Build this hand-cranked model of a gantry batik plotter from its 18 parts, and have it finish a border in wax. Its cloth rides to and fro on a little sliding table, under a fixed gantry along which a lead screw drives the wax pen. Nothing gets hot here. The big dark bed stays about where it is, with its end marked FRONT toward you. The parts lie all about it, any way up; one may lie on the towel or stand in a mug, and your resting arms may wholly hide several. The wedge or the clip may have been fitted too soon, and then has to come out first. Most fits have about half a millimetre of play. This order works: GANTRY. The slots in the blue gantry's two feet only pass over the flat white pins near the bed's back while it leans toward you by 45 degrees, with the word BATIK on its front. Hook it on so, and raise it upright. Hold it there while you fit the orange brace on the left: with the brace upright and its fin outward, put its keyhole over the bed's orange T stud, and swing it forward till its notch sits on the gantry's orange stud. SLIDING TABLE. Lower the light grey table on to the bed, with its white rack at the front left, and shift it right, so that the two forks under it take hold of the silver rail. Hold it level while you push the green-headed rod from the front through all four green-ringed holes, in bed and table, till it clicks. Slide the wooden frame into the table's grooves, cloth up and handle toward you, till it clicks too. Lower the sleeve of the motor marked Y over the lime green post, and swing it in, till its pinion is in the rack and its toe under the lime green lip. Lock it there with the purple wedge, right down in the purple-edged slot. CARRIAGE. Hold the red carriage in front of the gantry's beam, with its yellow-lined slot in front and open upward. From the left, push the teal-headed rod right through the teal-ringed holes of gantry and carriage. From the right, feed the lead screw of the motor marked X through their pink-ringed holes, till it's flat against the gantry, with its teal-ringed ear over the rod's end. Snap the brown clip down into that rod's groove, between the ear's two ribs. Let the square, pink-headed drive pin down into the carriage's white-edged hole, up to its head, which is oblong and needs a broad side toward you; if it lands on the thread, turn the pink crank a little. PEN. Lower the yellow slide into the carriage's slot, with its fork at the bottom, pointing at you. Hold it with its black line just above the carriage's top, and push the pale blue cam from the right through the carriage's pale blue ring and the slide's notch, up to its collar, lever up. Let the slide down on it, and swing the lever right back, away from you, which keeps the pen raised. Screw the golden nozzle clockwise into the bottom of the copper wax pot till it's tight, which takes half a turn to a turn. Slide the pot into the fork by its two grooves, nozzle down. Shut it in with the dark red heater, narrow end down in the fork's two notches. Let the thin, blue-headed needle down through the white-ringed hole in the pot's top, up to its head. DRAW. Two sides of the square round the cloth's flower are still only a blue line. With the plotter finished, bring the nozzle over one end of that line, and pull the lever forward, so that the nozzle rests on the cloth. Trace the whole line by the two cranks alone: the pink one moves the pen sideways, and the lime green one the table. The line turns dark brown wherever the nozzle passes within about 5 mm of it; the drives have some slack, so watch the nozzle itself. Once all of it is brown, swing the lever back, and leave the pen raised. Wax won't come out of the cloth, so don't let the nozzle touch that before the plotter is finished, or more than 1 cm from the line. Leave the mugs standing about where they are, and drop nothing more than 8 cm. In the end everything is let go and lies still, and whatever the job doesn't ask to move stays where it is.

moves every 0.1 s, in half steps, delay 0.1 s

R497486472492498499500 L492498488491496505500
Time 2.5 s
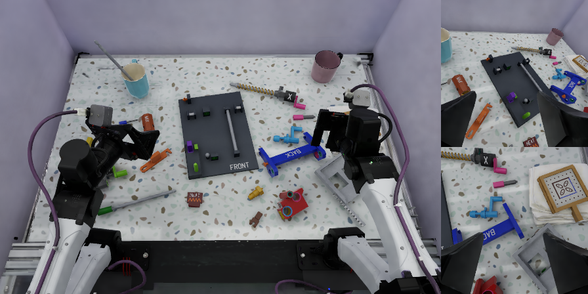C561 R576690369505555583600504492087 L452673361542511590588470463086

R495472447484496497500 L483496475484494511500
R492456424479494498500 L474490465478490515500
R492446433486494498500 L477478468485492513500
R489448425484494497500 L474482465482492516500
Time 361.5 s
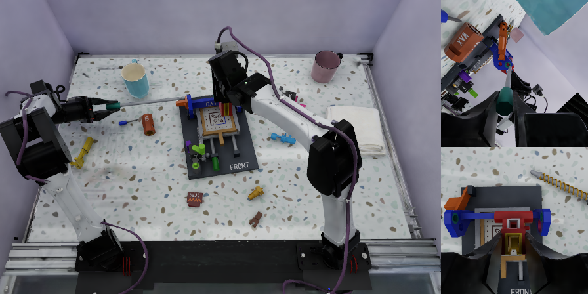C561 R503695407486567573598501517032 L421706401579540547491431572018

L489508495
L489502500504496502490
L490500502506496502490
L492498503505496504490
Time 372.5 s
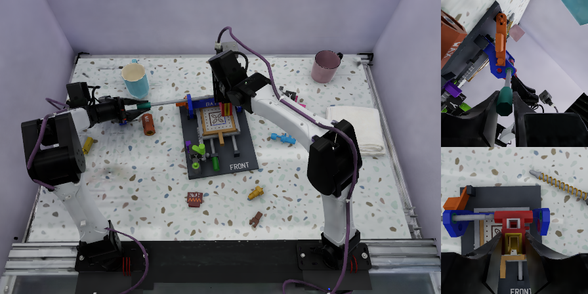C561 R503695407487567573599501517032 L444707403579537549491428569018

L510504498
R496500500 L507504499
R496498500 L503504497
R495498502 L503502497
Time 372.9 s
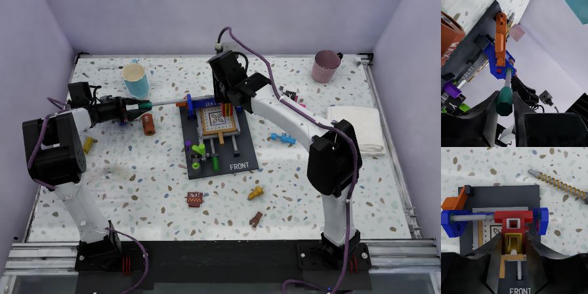C561 R504695407488567573599500516032 L445707403579537549491428569018

R495498502 L503502497
R495498502 L501502498
R495498502
R495498502
R495498502
R495498502
R495498502
R495498502
R495498502 L504504500
R497498503 L506508501
R497498503 L510510502498502499490
R497498501 L513512501
R497498501 L514516502496502498490
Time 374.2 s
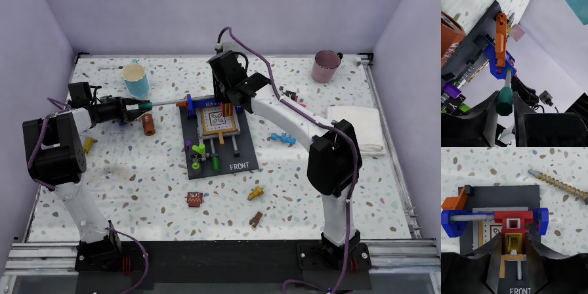C561 R503695407487567573599500517032 L445708403579537549491428569018

L517516501
L517516501494502498490
L518514499
R503498503 L516514498
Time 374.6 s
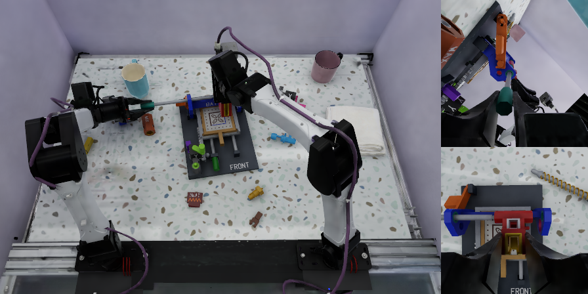C561 R502695407485567572598502519032 L447709404579537549490429570018

R507500503 L515512496
R507500503 L511504494499502497490
R506500502 L509496495503502499490
R506500502 L507496494
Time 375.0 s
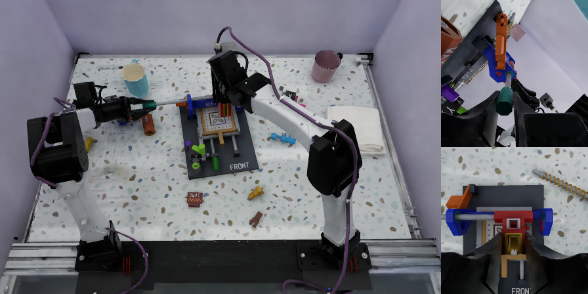C561 R502695407485567573598502518032 L448709404579537549490429570018

R506500502 L507496494
R504500502 L505496493
R504500502 L505496493
L505496493
L505496493
L505496493
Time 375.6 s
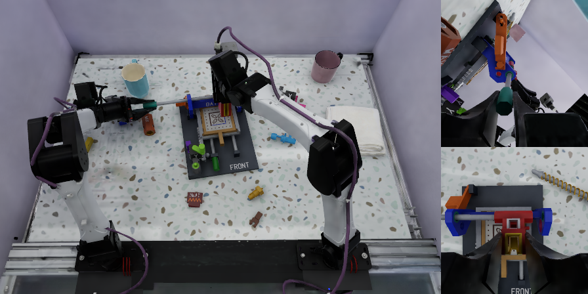C561 R502695407485567573598502518032 L448709404579537549490429569018

L503496493
L503496493
L503496493
L502496494
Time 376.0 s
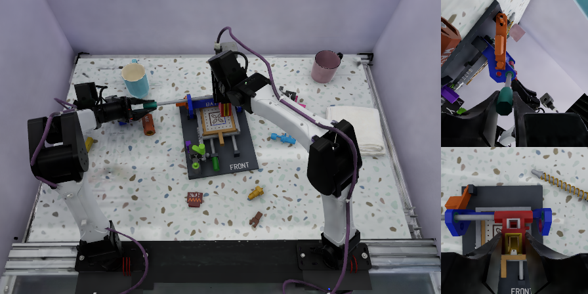C561 R502695407486567573598501518032 L448709404579536549490429569018

L502496494
L502496496
L502496496
L503496497
L503496497
L502496496
L502496496
L503496497
L503498499
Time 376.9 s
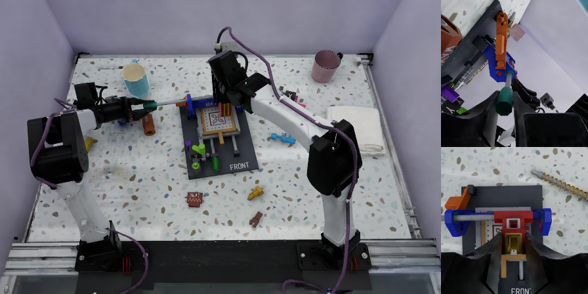C561 R502695407486567573598501518032 L448709403579537549490429569018

L501498498
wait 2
L517494507500500500490
L530490515500496504490
L545490517
L557492518
R489498500498496504490 L557502518
R480496496499494506490 L558508517497496497490
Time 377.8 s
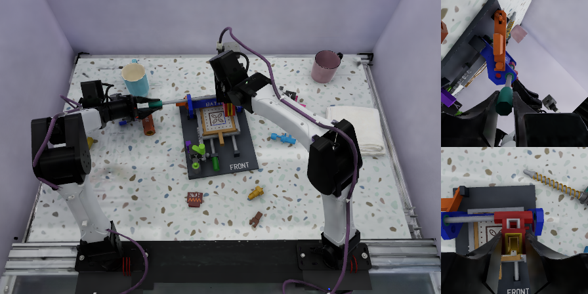C561 R506695408491567574599497514032 L453708405578539550492428569018

R476496494499492508490 L553508514495498496490
R475498493499492508490 L561510511493500495490
R475498491499492508490 L570512511493502497490
R475498491497492507490 L575514509493502497490
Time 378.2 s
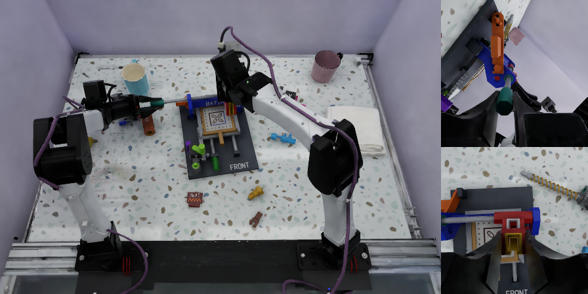C561 R506695408492566575599497513032 L454708406577538551491427568018

R475500491497492507490 L573514508493504497490
R475500491497492507490 L576516505493504497490
R475502491497492507490 L578516506493506497490
R475500491497492507490 L576514505493506497490
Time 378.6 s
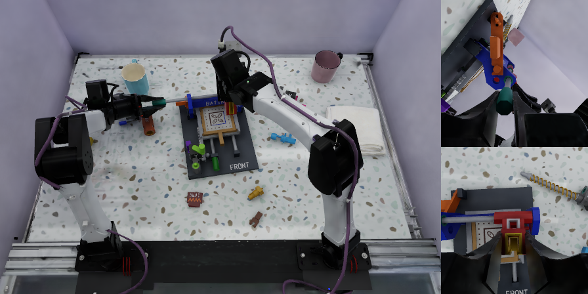C561 R506695408492566575599497514032 L456708406576539552490428569018

R475502491497492507490 L573506503495506496490
R484498497 L534500508497500497490
R496498500 L513502506496498494490
L511502505496498494490
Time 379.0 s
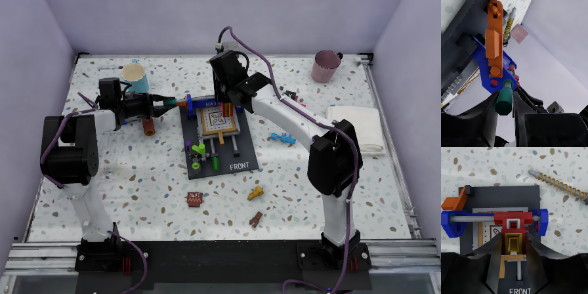C561 R504695407487567573599501517032 L464708406578539549494427568018

L511502505494498493490
L511502505494498493490
L511502505494498493490
L511502505494498493490
L511502505496500494490
L508502506
L505502504
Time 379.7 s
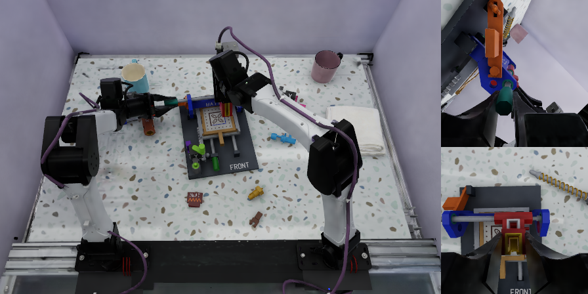C561 R503695407487567573599501517032 L465708406578539549492428569018

L501502503
L500502504
L498502504
hold
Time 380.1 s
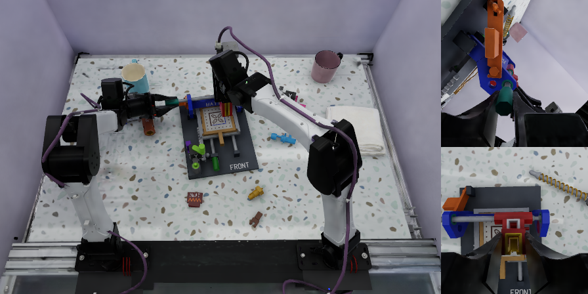C561 R503695407487567573599501517032 L466708406579538549491429570018

L497502503
L497502503
L497502503
L497502503
L497502503
L497502503
L510508507499498502490
L524512510497496501490
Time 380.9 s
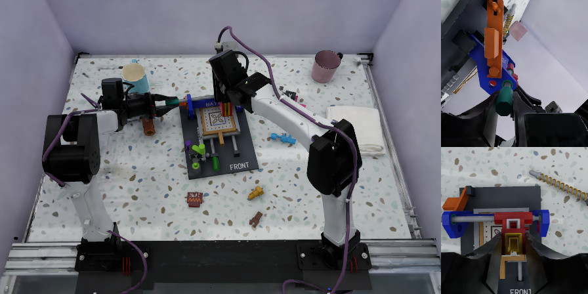C561 R503695407487567573599501517032 L466708406579537548491429570018

L524512510
L529506515500496500490
L521502516501494503490
L517500516501494503490
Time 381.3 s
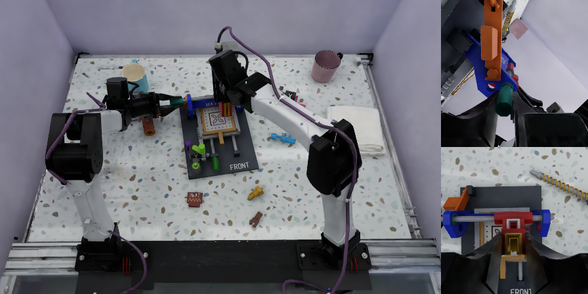C561 R503695407487567573599501517032 L470708407581536547491429570018

L518496519503494503490
L515494520506494502490
R504500500 L510496513505494504490
L505498509503494503490
